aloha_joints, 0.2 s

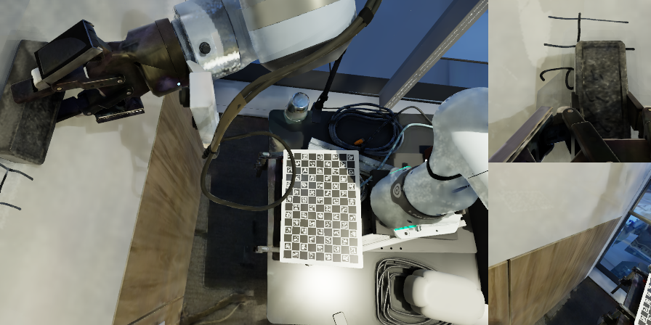R joints 29 -21 -30 -134 122 148 -51, 623 31 546, 89 46 -2, 0 4 100, 47. Camera 391 173 838, 2 -30 -95, -100 -8 0
[0.503, -0.361, -0.531, -2.341, 2.125, 2.580, -0.896, 0.54]

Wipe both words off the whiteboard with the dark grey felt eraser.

[0.514, -0.379, -0.456, -2.364, 2.266, 2.631, -1.010, 0.07]
